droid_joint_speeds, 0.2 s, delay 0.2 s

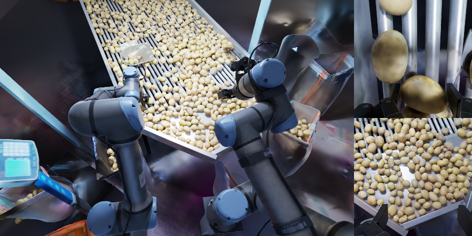R joints -72 -54 -113 -76 82 14, 374 -302 422, 47 1 -88, 3 -100 1, 87. L joints -88 -125 -92 -53 90 -18, 659 147 20, 0 1 -100, 34 -94 -1, 59. Camera -132 -37 1064, 55 -4 -83, -9 -100 -1

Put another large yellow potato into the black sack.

[0.00, 0.00, 0.00, 0.00, 0.00, 0.00, 0.00, 0.07, 0.40, 0.05, -0.45, 0.00, 0.07, 0.77]
